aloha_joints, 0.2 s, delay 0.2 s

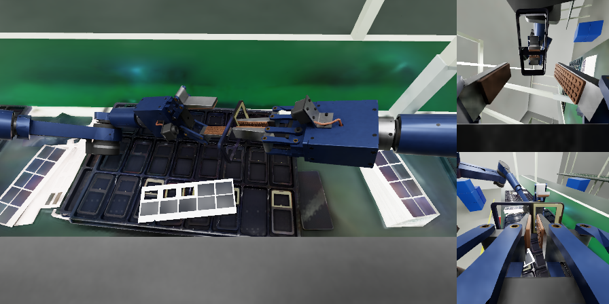R joints -157 -11 149 -123 19 60, 250 -22 254, 32 88 -34, 94 -34 -1, 8. L joints 31 48 -95 -29 -68 54, 286 20 239, -32 -88 35, -11 -33 -94, 63. Torso joints 46. Base. Head 0 57. Camera 22 2 533, 55 1 -84, 0 -100 -1
[0.543, 0.833, -1.662, -0.499, -1.182, 0.947, 0.84, -2.745, -0.193, 2.608, -2.149, 0.323, 1.055, 0.11, 0.046, 0.000, 0.000, 0.000, 0.001, 1.000]

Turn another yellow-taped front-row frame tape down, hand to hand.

[0.542, 0.847, -1.667, -0.510, -1.160, 0.955, 0.87, -2.745, -0.193, 2.608, -2.149, 0.323, 1.053, 0.08, 0.046, 0.000, 0.000, 0.000, 0.000, 0.998]
